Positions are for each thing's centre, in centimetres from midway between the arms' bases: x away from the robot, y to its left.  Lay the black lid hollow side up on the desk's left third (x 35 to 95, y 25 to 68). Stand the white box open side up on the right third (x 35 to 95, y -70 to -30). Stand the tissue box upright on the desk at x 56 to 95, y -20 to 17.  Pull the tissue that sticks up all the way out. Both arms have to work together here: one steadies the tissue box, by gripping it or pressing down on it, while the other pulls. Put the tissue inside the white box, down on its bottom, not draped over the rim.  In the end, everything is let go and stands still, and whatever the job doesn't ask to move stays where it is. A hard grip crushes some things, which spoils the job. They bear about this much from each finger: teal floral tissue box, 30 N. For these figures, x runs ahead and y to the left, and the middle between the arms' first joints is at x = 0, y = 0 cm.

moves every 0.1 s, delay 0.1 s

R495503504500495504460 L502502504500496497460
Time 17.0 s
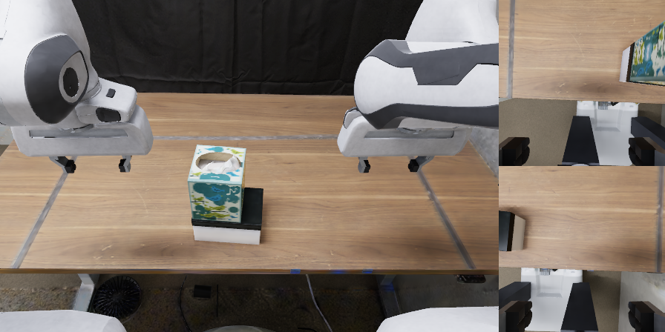C544 R562611358500600498600500505078e567523245 L436610354500600499600500505079e441524239

R490505507500489509460 L504505508499491493460
R481510514502480516460 L507510515498484487460
R474515519503474522460 L509514521496478483461
R470518523505470525482 L510518526494475481482
R468520524506468526500 L511520528492474480500
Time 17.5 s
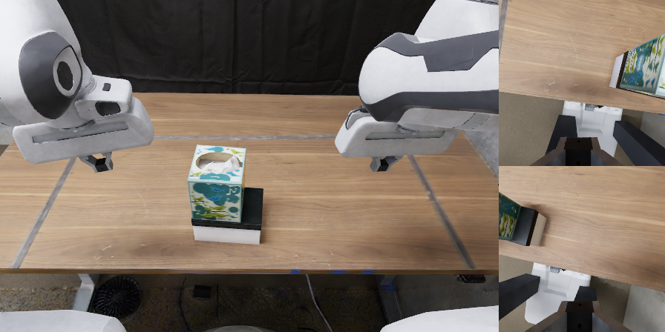C544 R557613361482598499594517529000e571522250 L439611357516599499596485523000e440522245

R468521525508468526500 L512521529490474480500
R468520525510469526500 L513521530489474480500
R468520524513470526500 L514521530487475480500
R468520524515471525500 L514521530486475480500
R468521523518472525500 L515522529484476480500
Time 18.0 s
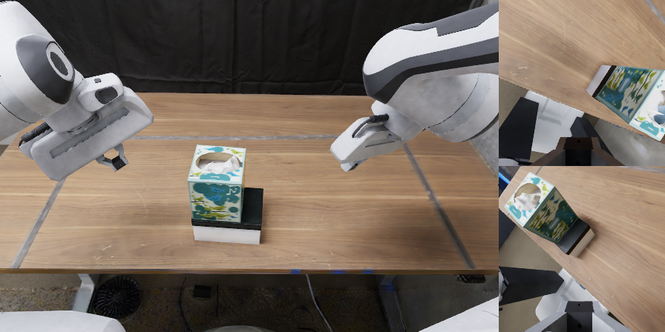C544 R546618367453588498568538562000e578519262 L442617364540591498579467552000e437518259

R467522522520474525500 L515523528482477480500
R467523522523476525500 L516523526480478480500
R468523521525478524500 L516523525479479479500
R468523519527480523500 L516523525477480479500
R467523517528482523500 L516523524476481479500
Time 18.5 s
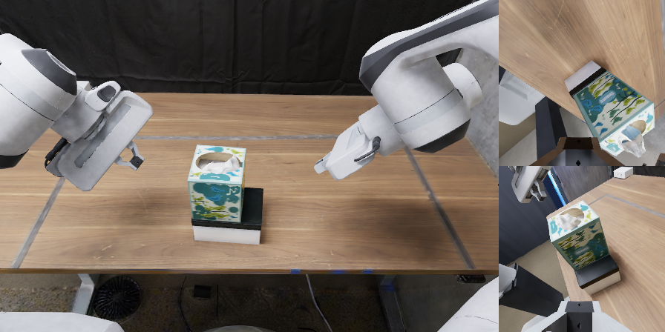C544 R533625373426567500531535589000e578518279 L448624372564576497549463579000e436517277

R466522516530484523500 L516524523475482480500
R467523516531485523500 L517525522475483480500
R465526515525490517500 L518527521473484479500
R464529515519494511500 L518529521471484477500
R467527512511498505500 L515527518473488480500
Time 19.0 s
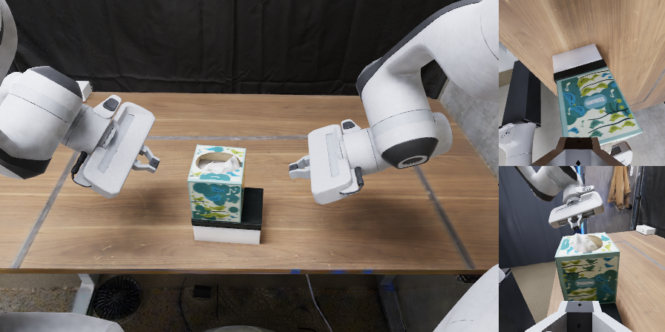C544 R521631376409541505509507599000e566519295 L454631378584555495520479596000e435520296

R470523509506499502500 L511525516477490483500
R480515506503499501500 L506517512484494489500
R488508505 L502509509491497493500
R495504504 L501503506495499496500
R497502503 L500499505497499497500
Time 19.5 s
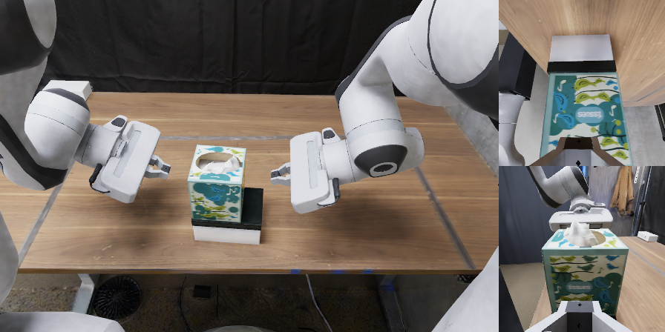C544 R513638378408539506507501600000e555522303 L458639382592539493508498600000e434526311

R497501502 L500498503498499498500
R497501502 L500499502
R497502501
R498502501
R499502500 L501502501
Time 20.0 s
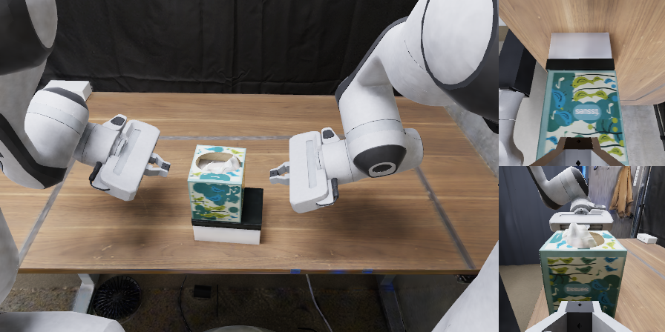C544 R512638379408538507507500600000e555522304 L458638383592538493507500600000e434527312

hold
hold
hold
hold
hold
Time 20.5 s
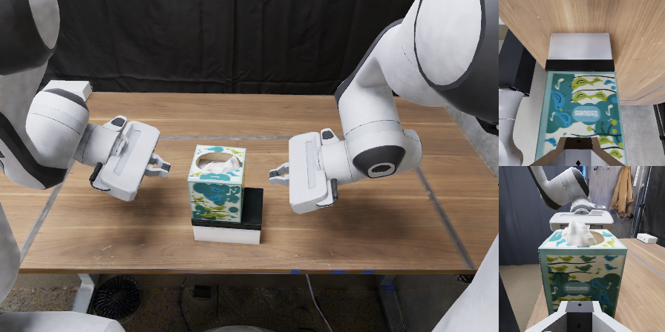C544 R512638379408538506507500600000e553523305 L458638383593537493507500600000e434527313

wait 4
R486503504500499500500 L511503499500499500500
R471508507500498500500 L522506498500497500500
R464510507 L529508496
R464513505499497499500 L531510494
R474513504 L524508494
R484510504 L517506495
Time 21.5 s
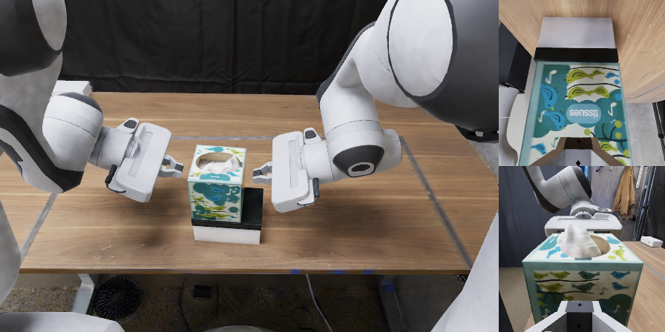C544 R501639380407536504504500600000e549524306 L467639383593535495505501600000e436527313

R491506504 L511504496
R493503504 L508503496
R493501503 L507503496
R493501502 L508503496
R492501502 L508502496
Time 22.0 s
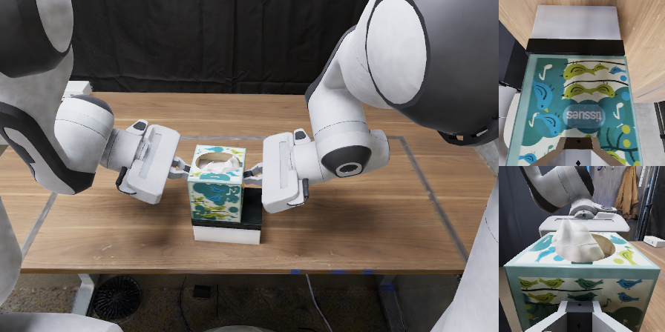C544 R498640380407536504504500600000e546525308 L470640383594535495505501600000e437527313

R492502502 L509502496
R491501501 L510501495
R489499501 L511500494
R490495500 L511495492
R490490498 L510491491
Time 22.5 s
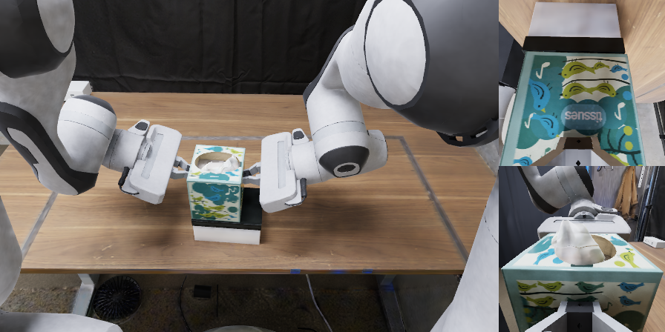C544 R497640381407536504504500600000e546525307 L471640383594535495505501600000e437527313

R490479499 L510480492
R491468499 L511470492
R491470497 L511473492
R491476495 L510480490
R491485492 L510489487
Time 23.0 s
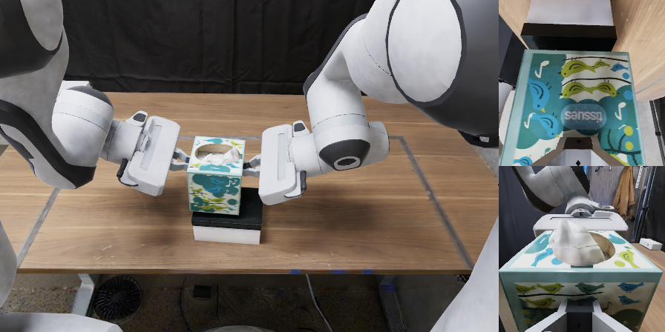C544 R497635383407536506506498600000e549523305 L471634385593536498503500600000e437525309

R491491491498498499500 L511496486499503502500
R491494490498498498500 L511499486499503502500
R491494491498498498500 L511500487499503502500
R491494491498498498500 L511499488499503502500
R491493492498498498500 L511499488499503502500
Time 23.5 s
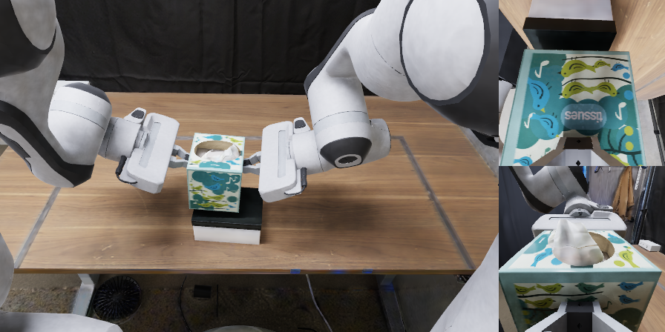C544 R497634383407536507507498600000e550523305 L471633384593536498502500600000e437524308

R491493492498498499500 L511499488500503502500
R496493504498497499500 L516499500500502502500
R502493516498497499500 L522498512
R512493535498496499500 L532498531500501502500
R520494552497495499500 L541500548499500502500
R526497563497494499500 L546503558
R527501567496493498500 L548507563499500502500
R526504568496493498500 L547509565499499502500
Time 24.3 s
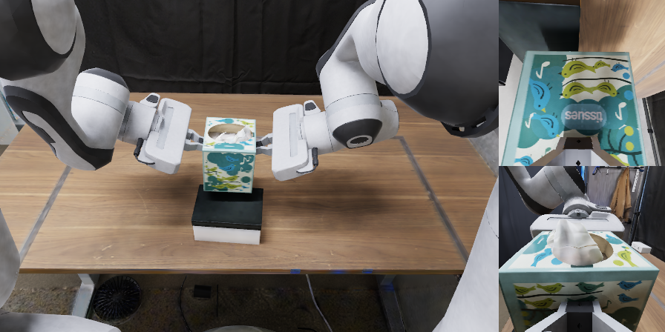C544 R506630400407536506505496600000e548527312 L480630400593536500500499600000e440528314

R525506568496493498500 L545509566
R522519564495492498500 L542520562499499501500
R520531560495492498500 L540531558499499501500
R511552542495493498500 L531552541
R503568526495494498500 L523568526
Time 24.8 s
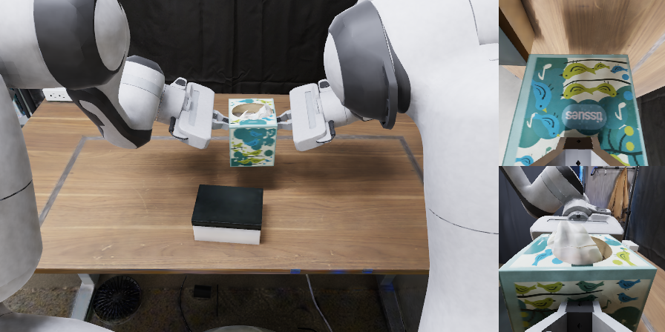C544 R517633420407536503502496600000e544538328 L490634419593537503497500600000e443537326

R496568513495495499500 L516568514
R492561507497496500500 L512561509
R492544505499497501500 L512545507
R492530505 L512531506503501500500
R492516505 L512518505504501500500
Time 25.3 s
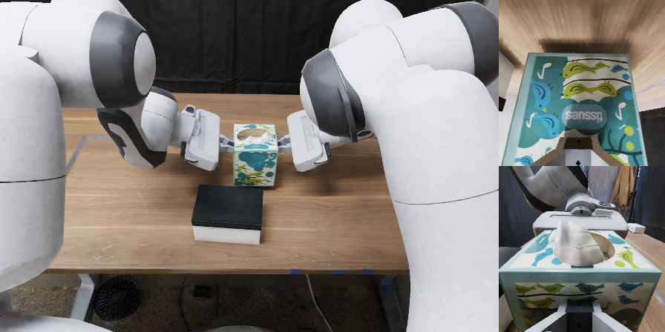C544 R518658424408540498498500600000e542554341 L492658423593537502496504600000e445551339

R492508505 L512511504504501500500
R498503504 L506506503503501501500
R503501504500500503500 L501504502503501501500
R513501503 L491503501503501501500
R522500503 L482503501503501501500
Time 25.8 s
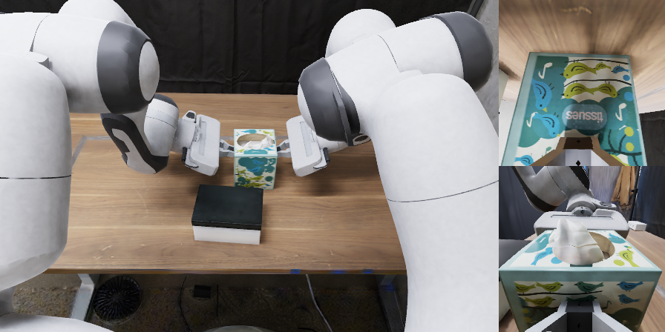C544 R519661424408539498497500600000e542557343 L492660424593537503496503600000e445553341

R520500503 L483502501503501501500
R516501502 L487502499502502501500
R510501501 L493503497502503501500
R505501500 L497503496502503501500
R503501499 L499503496502503501500
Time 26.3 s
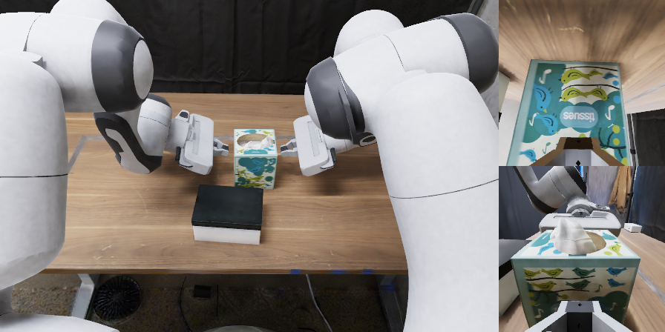C544 R523660425407538499499499600000e544557344 L488660425593536504494502600000e443554341

R503501499 L499503497502503501500
R504502499 L499502497502503501500
R504501499 L499501498
R503501499
R502500500
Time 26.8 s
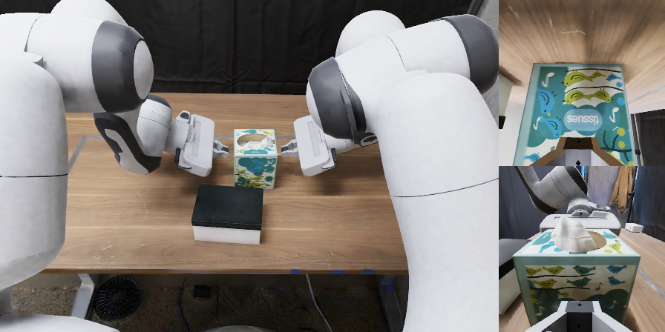C544 R524661425407537498498500600000e545558345 L488661424593537503497500600000e443554341

hold
hold
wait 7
R501490488 L489503497500501501500
R502481477499501499500 L477505494
R503464457499503498500 L460509485500503502500
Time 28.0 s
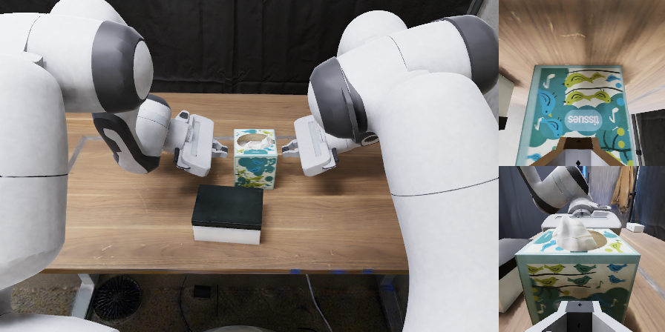C544 R524661425407538497497500600000e545556344 L486661424593538502498500600000e442554341

R503448439500505498500 L447512476500503502500
R498444423501507497500 L445513462500504502500
R493446412502508496500 L449512451500504502500
R486480410502509496500 L461509439500504502500
R481512412501508496500 L472505432500504502500
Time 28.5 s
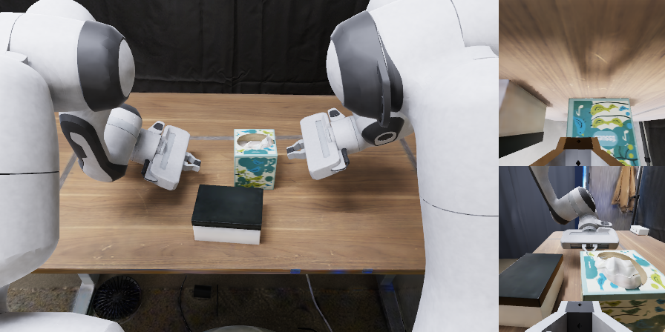C544 R524647407408540500500501600000e547541331 L467667414591541496504501600000e437553341

R483545421501506497500 L482500426
R487566434501506498500 L487497423
R493566452501505498500 L492495432
R498560467501504498500 L493494442
R501539483502504498500 L496493462
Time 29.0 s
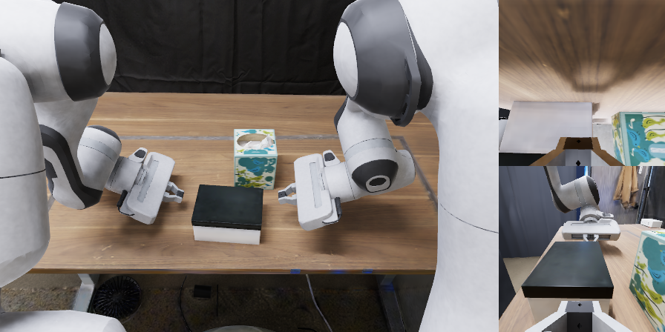C544 R519662382409541502503502600000e546535325 L460671390591540492508502600000e434547337

R501521494502503499500 L498493478502499502500
R501507499502503500500 L499494489502499503500
R500500502502503500500 L500496493502499503500
R500499503502503500500 L500497494502499503500
R499499502502503500500 L500498494501499503500
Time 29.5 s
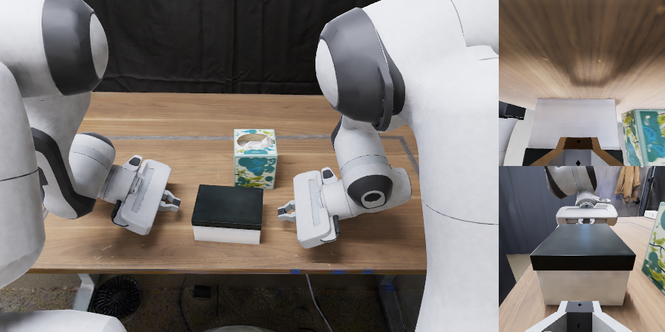C544 R519669378410543503504502600000e543540329 L459670384591540493507501600000e433544334

R499499501502503500500 L501497495
L502497497
L502498499
R501500497
R501500497
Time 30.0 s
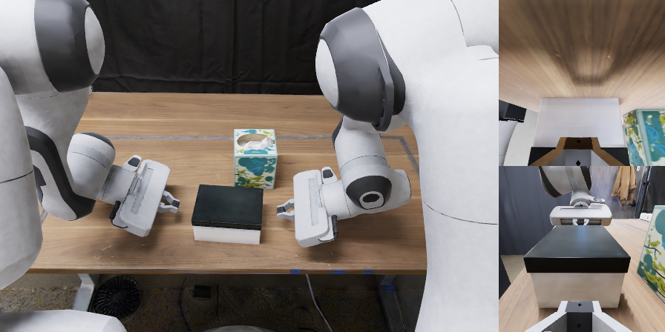C544 R519669379409542506506500600000e543540329 L459669383590542494507500600000e433542332

hold
L500502501
L500502501
L500502501
L500502501
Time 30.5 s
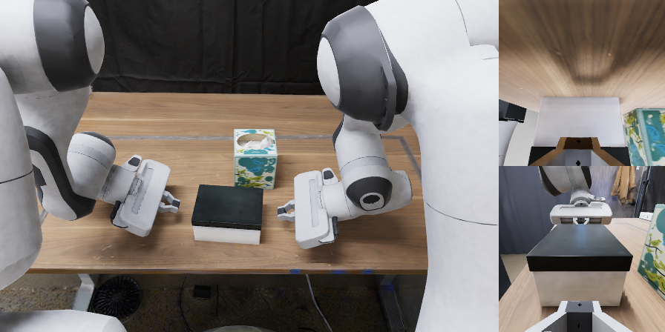C544 R519669379410542506507500600000e543539329 L459669382590542493507500600000e433542332

L500502501
L500502501
L500502501
L500502501
hold
L500501502
L500500502
L500500502
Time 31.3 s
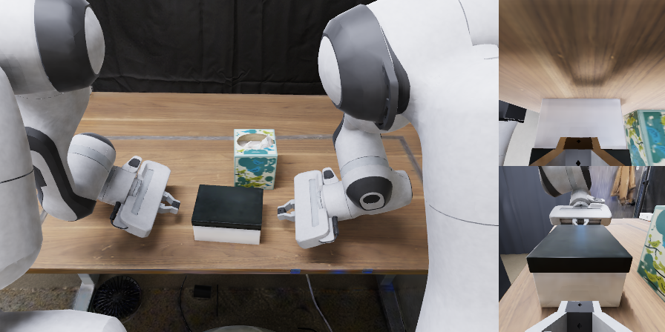C544 R519669379410542506507500600000e543539329 L459670382590542494507501600000e434542332

L500499502
R489507501 L511506501
R479513502 L522512499
R474516503 L527515498
R474519503 L527516497
R480516505 L520512497
R486513506 L514508498
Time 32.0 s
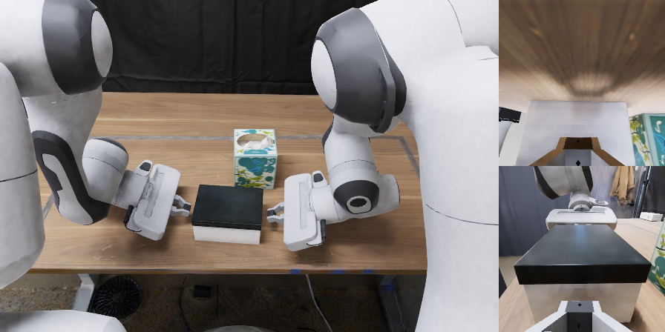C544 R512671378409542507508501600000e541540329 L467673382591541494506502600000e435544334

R489509506 L509504499
R491507506 L508502499
R490506505 L508501499
R490505505 L509500498
R489504504 L509499497
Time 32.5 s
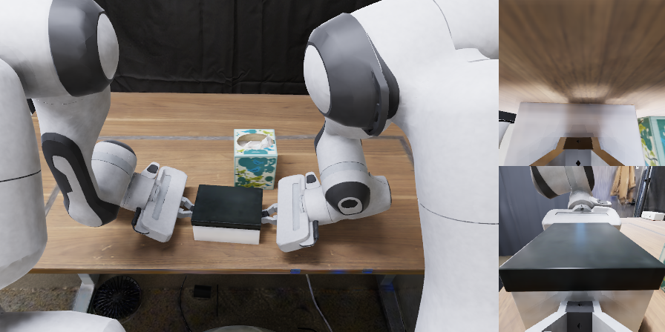C544 R509673378409542507508500600000e540541329 L470674382591541494505502600000e436545335

R487502504 L511497496
R487498503 L511493495
R487494501 L511489494
R487487501 L511482493
R487480500 L511475492
